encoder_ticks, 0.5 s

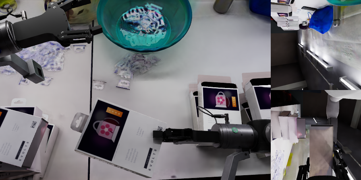R joints -4 52 -29 -126 -53 -43 -10, 230 38 278, 5 99 14, -5 -14 99, 48. L joints -118 79 120 -99 86 2 53, 435 165 437, 31 -95 0, 95 31 0, 70. Camera 124 95 803, 38 -3 -92, -5 -100 1
2002,2636,1722,614,1440,1563,1930,48,701,2949,3411,918,3025,2071,2647,70

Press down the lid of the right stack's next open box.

2057,2576,1674,617,1457,1580,2005,6,695,2948,3407,923,3021,2060,2633,70
